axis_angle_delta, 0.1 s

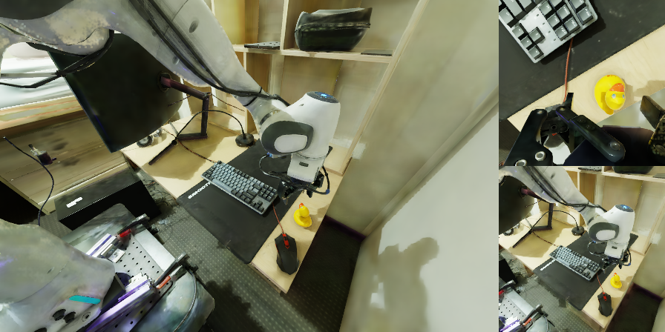R 545 -344 101, 2 -2 -100, 80 -61 3, 88. Camera 162 -418 552, 62 45 -65, 58 -81 -1

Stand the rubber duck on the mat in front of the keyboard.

position: 0.9 -1.1 -0.3; rotation: 0.27 0.26 -0.93 4.3
